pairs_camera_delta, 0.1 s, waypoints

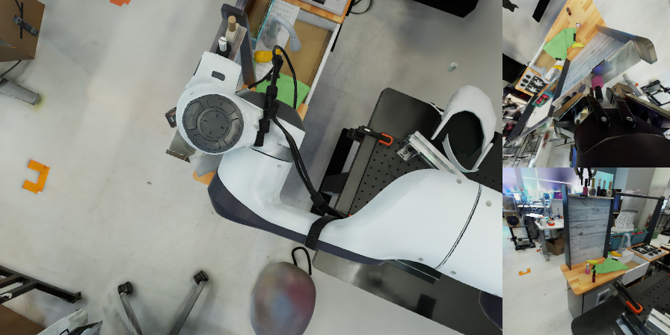R -108 -135 742, -19 -24 95, -90 43 -7, 32. Camera 1259, 0 -5 -100

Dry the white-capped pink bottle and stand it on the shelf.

position x=+7 y=+0 z=-35 rotation rx=-0.1 ry=+0.5 rz=-0.3 grip=+1
